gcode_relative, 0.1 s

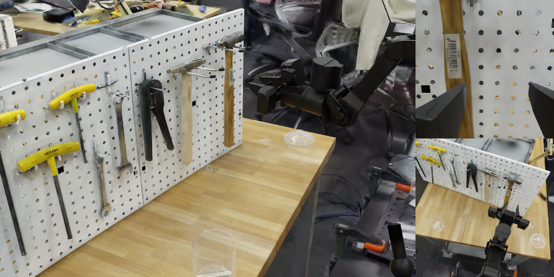R 516 -46 260, 99 -12 3, -12 -99 0, 46. Camera 13 972 731, 47 -73 -49, -84 -54 0

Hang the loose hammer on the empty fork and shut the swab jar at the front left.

G91 G1 X-7.0 Y-21.0 Z-16.1 A1.1 B6.9 C-2.3 S45.7
